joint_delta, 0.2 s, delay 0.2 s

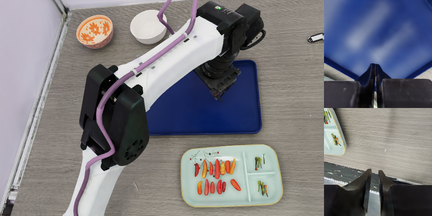R joints 14 65 47 -59 -13 18, 164 -211 104, 17 28 -95, -1 -96 -29, 13. L joints -38 136 122 -76 -18 -81, 370 36 58, 19 24 -95, 68 -73 -5, 2. Camera 0 0 704, 44 22 -87, 10 -97 -20

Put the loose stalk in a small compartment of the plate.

R500500500500500500501 L422409389505507392498
